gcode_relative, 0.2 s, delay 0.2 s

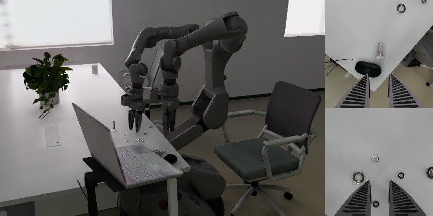R 508 43 54, 10 4 -99, 42 -91 1, 44. L 414 343 152, 0 0 -100, -77 -64 0, 45. Camera 964 1745 817, -32 -88 -34, -94 34 0

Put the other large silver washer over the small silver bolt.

T1 G91 G1 X-5.2 Y9.8 Z-2.5 A0.0 B0.1 C0.6 S45.4
T2 G91 G1 X0.0 Y0.0 Z0.0 A0.0 B0.0 C0.0 S46.6
